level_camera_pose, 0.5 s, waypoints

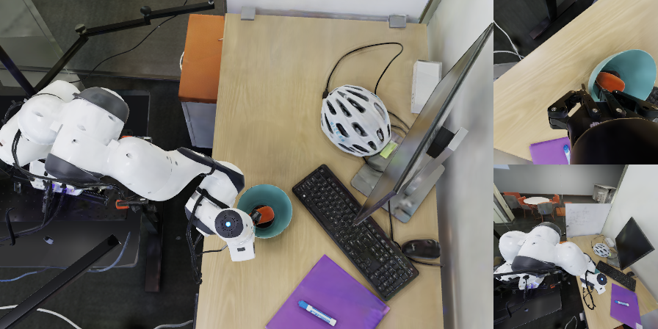R 5 1572 356, 13 98 17, 60 -21 77, 28. Camera 1619, 0 94 34, 100 0 0
R501893339513598517560479577028

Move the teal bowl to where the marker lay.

R499881337513598517560479577030
